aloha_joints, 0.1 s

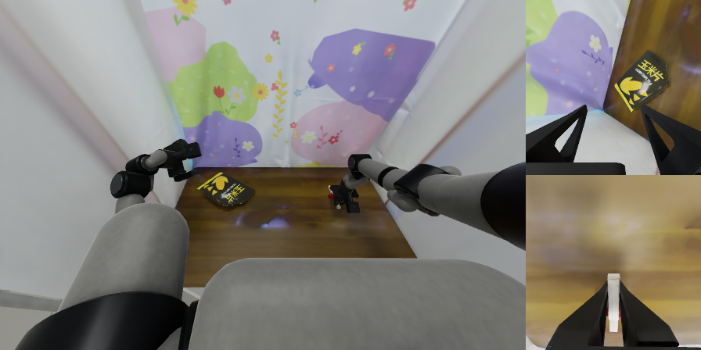R joints -40 19 -32 -39 -134 -68 3, 496 -287 38, -7 2 -100, 0 100 2, 15. L joints 16 27 33 -129 -25 0 -79, 526 315 264, 64 -37 -67, -77 -27 -58, 86. Torso joints 686. Base. Camera 67 61 676, 69 -1 -72, 0 -100 1
[0.274, 0.476, 0.583, -2.254, -0.432, -0.005, -1.376, 0.95, -0.692, 0.338, -0.567, -0.674, -2.342, -1.180, 0.056, 0.17, 0.686, 0.000, 0.000, 0.000]

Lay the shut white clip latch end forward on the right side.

[0.269, 0.478, 0.592, -2.266, -0.427, 0.008, -1.394, 0.98, -0.687, 0.344, -0.563, -0.678, -2.343, -1.189, 0.052, 0.12, 0.680, 0.000, 0.000, 0.000]
